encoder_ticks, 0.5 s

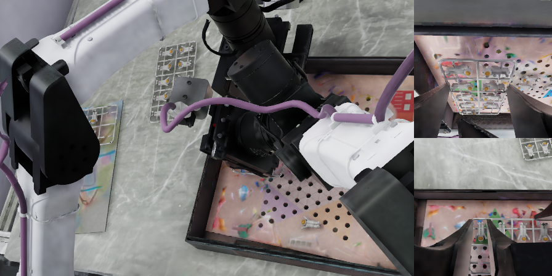R joints 48 111 64 9 -34 -25, 264 103 72, 3 86 -51, 100 -2 3, 19. L joints -31 135 118 -74 1 -28, 358 72 51, -2 -1 -100, -5 -100 1, 76. Camera 2 -200 718, 36 44 -82, 21 -90 -39
2589,3305,2771,2151,1662,1759,19,1698,3587,3392,1211,2054,1729,76

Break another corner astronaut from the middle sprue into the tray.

2590,3314,2773,2154,1668,1771,19,1698,3587,3392,1211,2054,1729,36
